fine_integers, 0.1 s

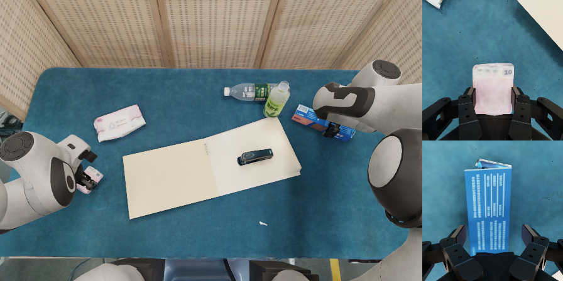R 551 -425 36, -1 -1 -100, -92 39 1, 78. L 319 397 58, 0 0 -100, -54 -84 0, 45. Camera 153 6 883, 36 -1 -93, 3 -100 2
55081,-42489,3588,17226,-26098,45,7799,31941,39700,5824,-30148,8821,-49,4458

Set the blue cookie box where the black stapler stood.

55813,-42595,2798,17391,-26110,-7,7850,31927,39701,5822,-30139,8830,-44,456
